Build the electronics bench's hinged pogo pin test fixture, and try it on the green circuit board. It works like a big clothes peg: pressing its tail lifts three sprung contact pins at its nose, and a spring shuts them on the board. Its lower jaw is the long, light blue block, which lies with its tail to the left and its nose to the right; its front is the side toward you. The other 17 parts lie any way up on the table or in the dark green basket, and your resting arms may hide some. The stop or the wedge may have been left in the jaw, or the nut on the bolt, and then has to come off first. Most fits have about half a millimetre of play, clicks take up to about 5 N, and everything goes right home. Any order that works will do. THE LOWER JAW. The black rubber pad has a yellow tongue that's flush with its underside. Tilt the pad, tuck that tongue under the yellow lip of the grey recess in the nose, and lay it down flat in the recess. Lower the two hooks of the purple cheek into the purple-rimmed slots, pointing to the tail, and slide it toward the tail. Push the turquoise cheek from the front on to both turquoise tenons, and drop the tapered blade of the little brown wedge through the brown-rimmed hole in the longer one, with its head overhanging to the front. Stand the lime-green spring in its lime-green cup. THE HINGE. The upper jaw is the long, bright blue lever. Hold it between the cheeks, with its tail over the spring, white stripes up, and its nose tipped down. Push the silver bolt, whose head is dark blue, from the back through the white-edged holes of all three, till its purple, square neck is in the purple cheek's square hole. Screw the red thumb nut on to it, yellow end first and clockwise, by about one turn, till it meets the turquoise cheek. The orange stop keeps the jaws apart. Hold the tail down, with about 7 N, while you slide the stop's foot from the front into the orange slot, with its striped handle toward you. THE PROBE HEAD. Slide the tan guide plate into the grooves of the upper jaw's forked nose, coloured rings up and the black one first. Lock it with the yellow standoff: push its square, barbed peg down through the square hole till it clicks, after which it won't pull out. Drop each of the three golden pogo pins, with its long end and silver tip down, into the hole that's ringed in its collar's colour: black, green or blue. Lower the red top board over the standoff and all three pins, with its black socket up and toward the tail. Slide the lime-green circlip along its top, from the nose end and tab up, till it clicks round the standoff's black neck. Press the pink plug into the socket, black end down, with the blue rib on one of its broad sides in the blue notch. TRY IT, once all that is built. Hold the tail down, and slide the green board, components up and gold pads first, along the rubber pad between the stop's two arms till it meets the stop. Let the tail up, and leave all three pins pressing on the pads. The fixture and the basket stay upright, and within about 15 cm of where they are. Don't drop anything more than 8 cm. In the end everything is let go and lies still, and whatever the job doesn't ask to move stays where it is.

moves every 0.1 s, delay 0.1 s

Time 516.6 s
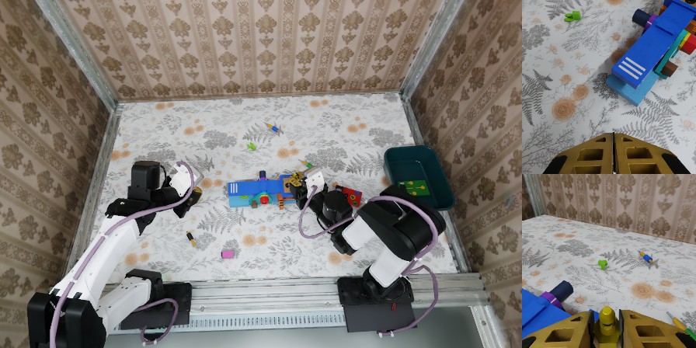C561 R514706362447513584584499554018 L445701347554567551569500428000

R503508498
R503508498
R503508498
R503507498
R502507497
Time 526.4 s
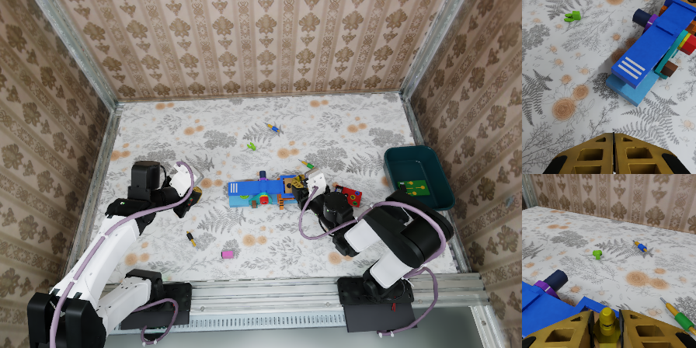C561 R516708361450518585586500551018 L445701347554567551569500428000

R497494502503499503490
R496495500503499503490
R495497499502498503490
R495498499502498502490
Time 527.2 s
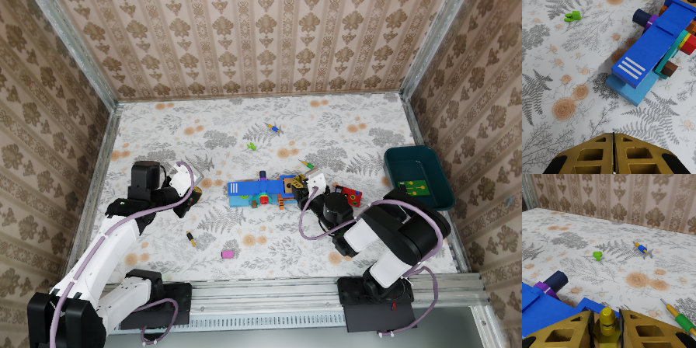C561 R516708361450518585586500551018 L445701347554567551569500428000

R496498499
R496498499
R497498500
R497498500
R497498500
R497498500
R497498500
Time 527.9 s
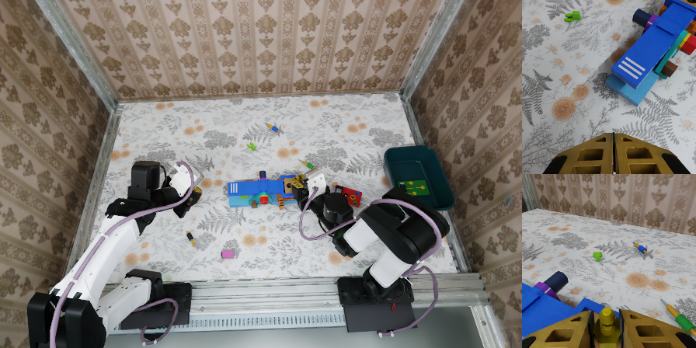C561 R516708361450517585586500551018 L445701347554567551569500428000

R497502499499499501505
R498506499498498500500
R499512498496498499500
R498517497494498498500
R498522495493497497500
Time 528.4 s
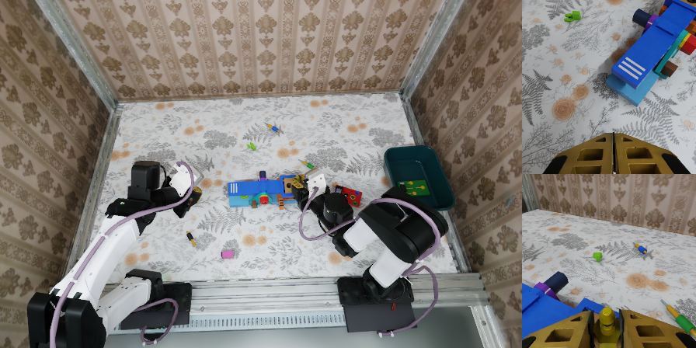C561 R516708361450516585586500551018 L445701347554567551569500428000

R498525495492497497500
R499529494491497496500
R499533493489497495500
R500538492488497494500
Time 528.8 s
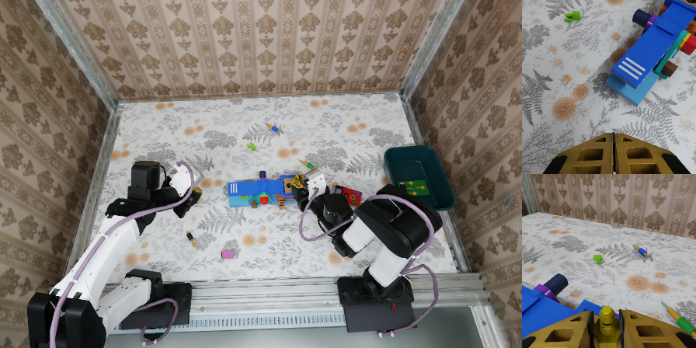C561 R515708361450514585586500551018 L445701347554567551569500428000

R501542490486497493500
R502549489484497491500
R503554487481497489500
R503556487480497489500
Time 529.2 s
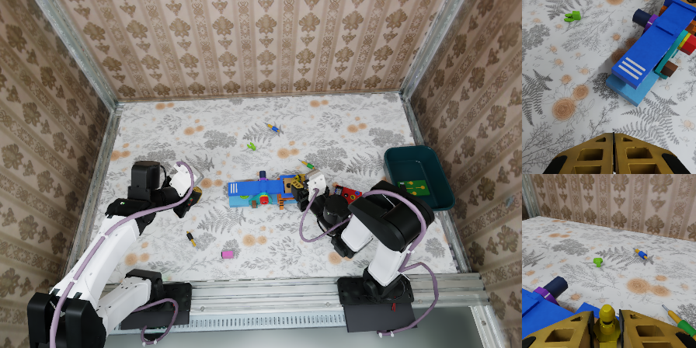C561 R515708361450512586586501551018 L445701347554567551569500428000

R504560485479497488500
R505562484477497487500
R505565483476497486500
R506568482475497485500
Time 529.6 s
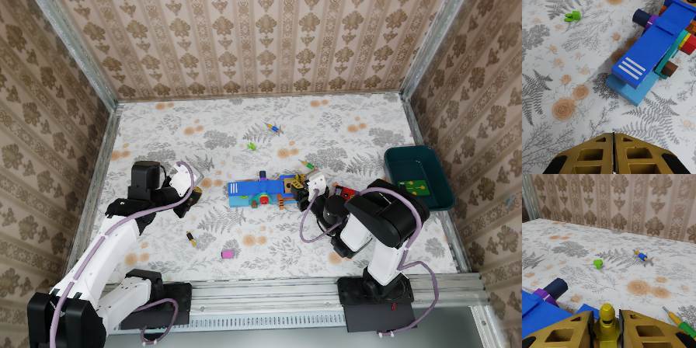C561 R515708362450511586586501551018 L445701347554567551569500428000

R507571481474497484500
R507571481474497484500
R507572480473497484500
R507571480473497484500
R508571480473497484500
R508572480473497484500
R508573480473497484500
R507573480473497484500
R507571481473497484500
R507570480473497484500
R507572480473497484500
R508575479472497483500
R508574480472497483500
R508572480473497484500
R508574480472497483500
R508574479472497483500
R507573480473497484500
R508574479472497483500
R508574480473497484500
R508572480473497484500
R507573480473497484500
R507570480473497484500
R507570480473497484500
R500500500500500500500
R500500500
R501501499
R501503499
R501498497503500502500
R501492496503500502500
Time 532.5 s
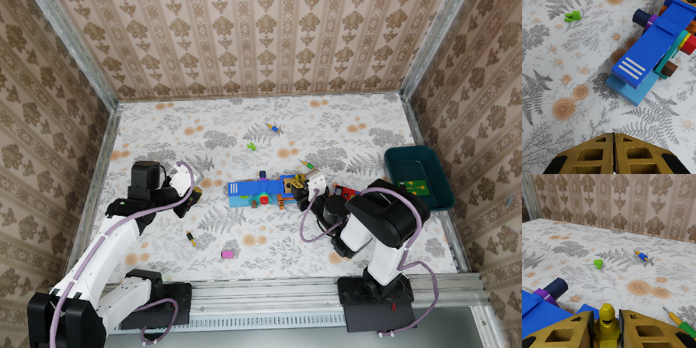C561 R515708362449511586586501551018 L445701347554567551569500428000

R502494496
R503494497
R503494498
R503494498
R502494498
R502494498
R502493498
R502493499
R501492500
R502492499504502502500
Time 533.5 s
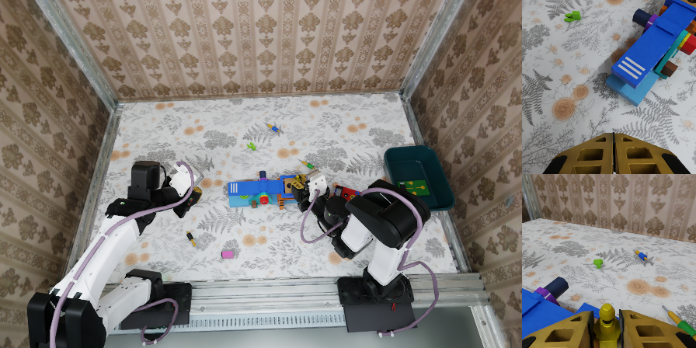C561 R516708361450511586586501551018 L445701347554567551569500428000

R502492499503502501500
R502492499503501501500
R501492499503501501500
R501492499503501501500
R501492499503501501500
R501492499503501501500
R501492499503501501500
R501492499503501501500
R501491499503501501500
R502490498505502503500
R502489498504502502500
R502489498504502502500
R501489499504501502500
R501489500504501502500
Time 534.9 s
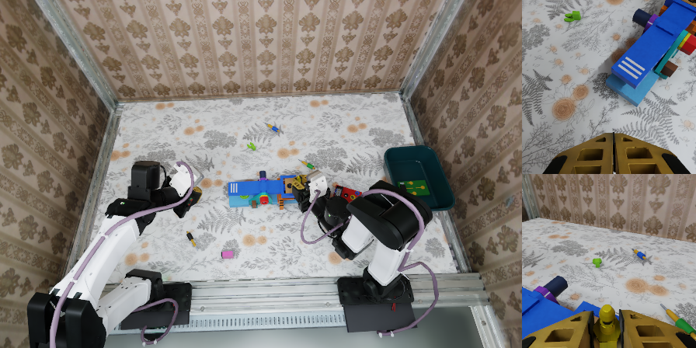C561 R516708361450511586587501550018 L445701347554567551569500428000

R501489500504501502500
R501489500504501502500
R501489500504501502500
R501489500504501502500
R501489500504501502500
R501486499505502502500
R501486499505502502500
R501486499505502502500
R501486500505501502500
R501486500505501502500
R501487500505501502500
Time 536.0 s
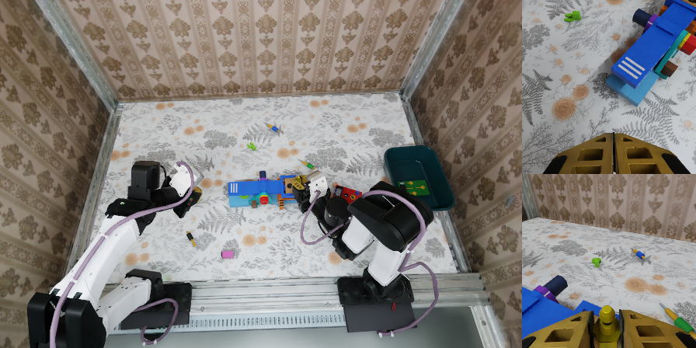C561 R516708360451511586587500550018 L445701347554567551569500428000

R500487500505501502500
R500486500505501502500
R501487500505501502500
R501487500505501502500
R499488501504501502500
R498489501503501502500
R496488502503501502500
R495488502504501502500
R495488502504500503500
R495488502504500503500
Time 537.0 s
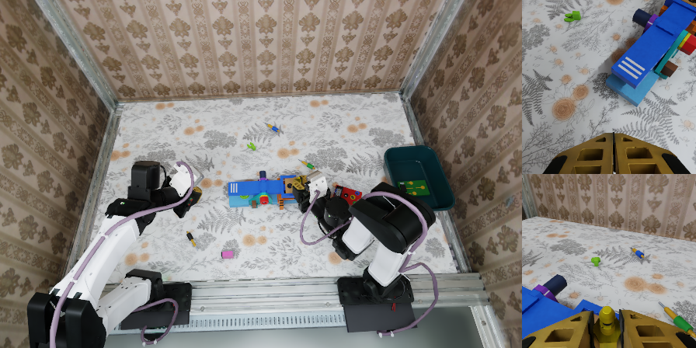C561 R516708360451512587587500549018 L445701347554567551569500428000

R495488502504500503500
R495488502504500503500
R495488502504500503500
R495488502504500503500
R495488502504499503500
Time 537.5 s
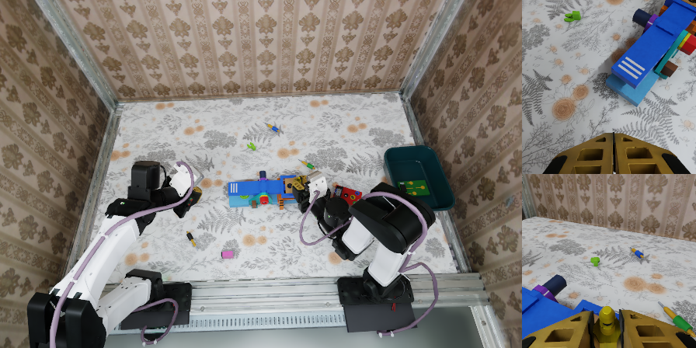C561 R516708360452512587587500549018 L445701347554567551569500428000

R495488502504499503500
R495488502504499503500
R496488502504500503500
R496488502504499503500
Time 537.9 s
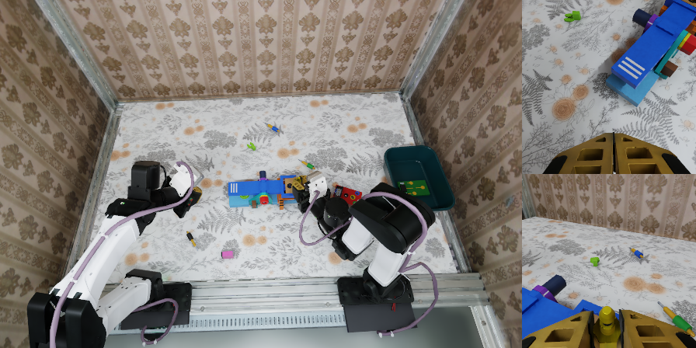C561 R516708360452512587588500548018 L445701347554567551569500428000

R496488502504499503500
R496489502503499503500
R497489502503499503500
R498490502503499502500
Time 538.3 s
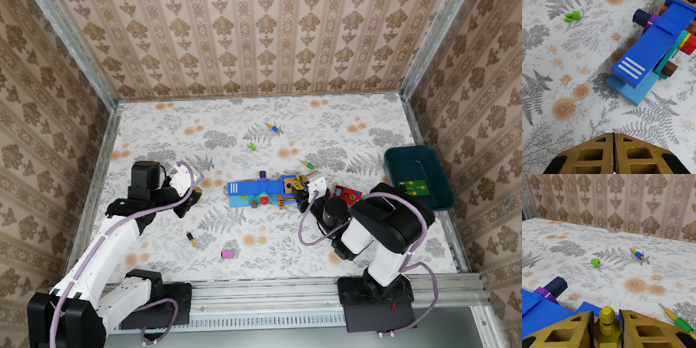C561 R515707360452511587587500549018 L445701347554567551569500428000

R500492502503500502500
R501494502
R501496502
R501498502
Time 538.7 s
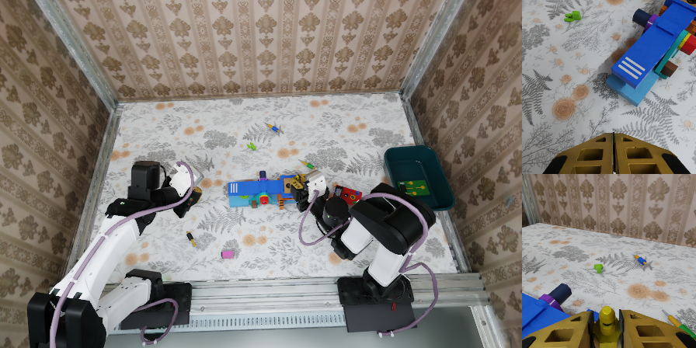C561 R515706360451509587587501549018 L445701347554567551569500428000

R501499501
R502499501
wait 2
R501508499496500497490
R501514499493500495490
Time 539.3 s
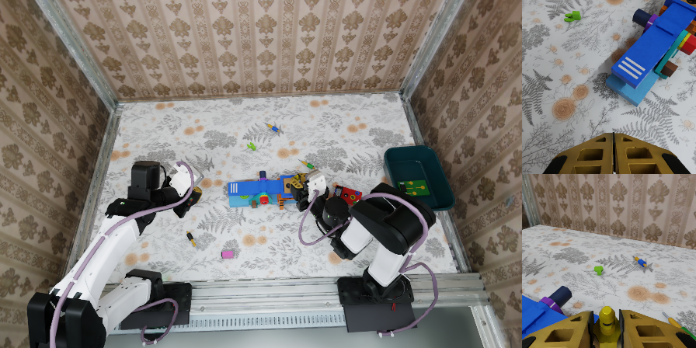C561 R515705360451508587587501549018 L445701347554567551569500428000

R501515499492500495490
R501516499491499494490
R501516500490499494490
R502515500490500494490
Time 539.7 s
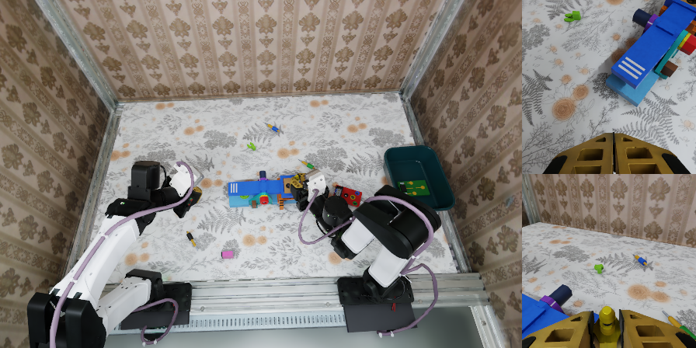C561 R514705360450511586586500550018 L445701347554567551569500428000

R503515501490500494490
R504517500489501494490
R505518500488501494490
R505517500489501494490
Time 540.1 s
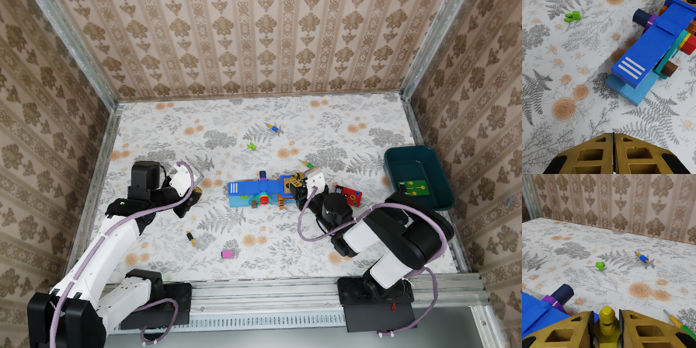C561 R514705361450515585586501550018 L445701347554567551569500428000

R505516501489501494490
R504510502492501496490
R503502504494501498490
R503503503495501498490
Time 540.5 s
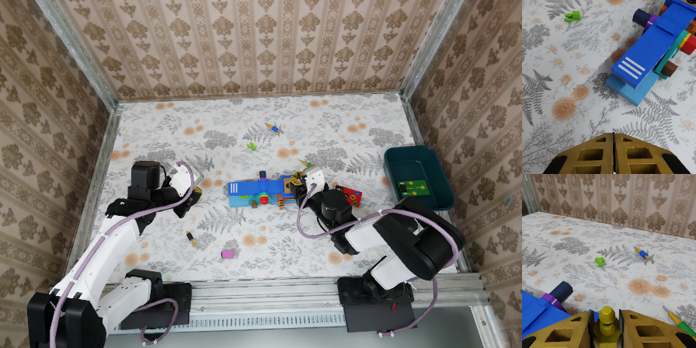C561 R514704361450517585586501550018 L445701347554567551569500428000

R503507502495501498490
R504513500494500497490
R504516499494500496490
R504515499494501496490
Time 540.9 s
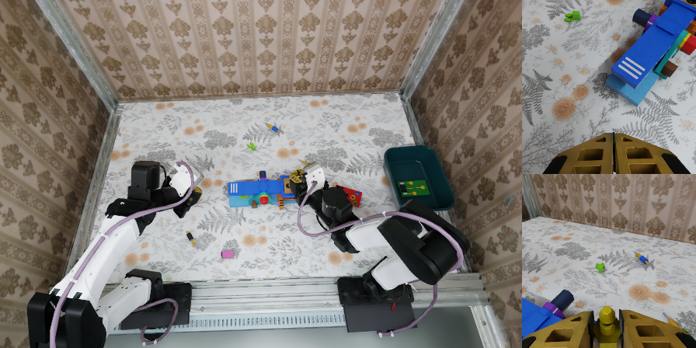C561 R514702362450516585586501551018 L445701347554567551569500428000

R504515499494501496490
R504515499494501496490
R504515499494501496490
R504514499494501497490
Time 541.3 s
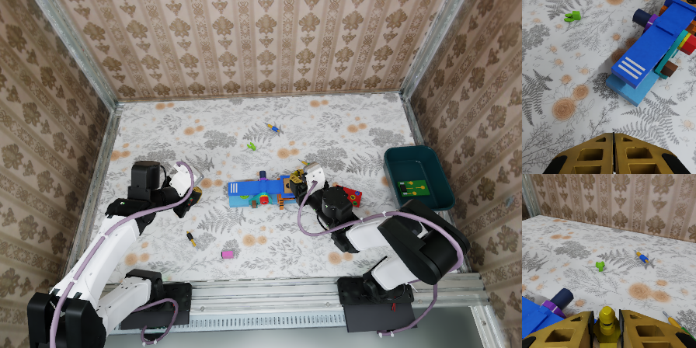C561 R514703362450518585586501551018 L445701347554567551569500428000

R503510500496501497490
R503506500
R501502500
hold
